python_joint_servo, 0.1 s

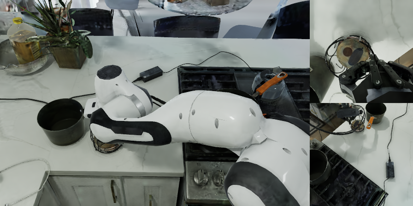R joints -2 23 8 -95 -4 124 -85, 687 55 64, 8 0 -100, -100 -4 -8, 5. Camera 148 337 855, 53 -47 -71, -66 -75 0
arm.servo_j([-0.032, 0.397, 0.133, -1.657, -0.073, 2.157, -1.487])
arm.gripper.move(0.005)

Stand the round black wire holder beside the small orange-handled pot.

arm.servo_j([-0.033, 0.397, 0.133, -1.661, -0.072, 2.149, -1.489])
arm.gripper.move(0.004)
